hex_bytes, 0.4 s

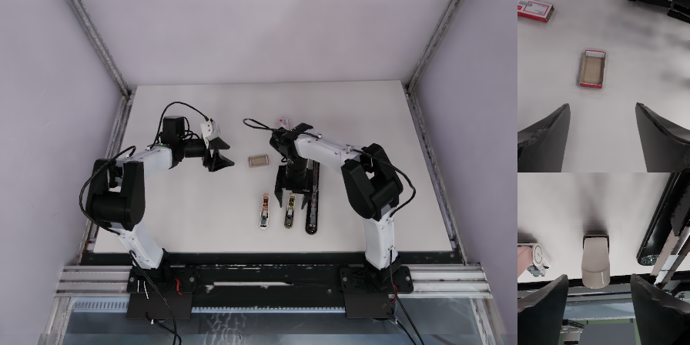R 76 895 391, -2 98 -20, 99 -1 -13, 55. L -128 846 541, 92 31 23, 25 -6 -97, 60. Camera 957, -3 87 49, 100 3 0

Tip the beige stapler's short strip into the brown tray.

7FF7FD7FA8008008005B76597C18487A480E8184E8
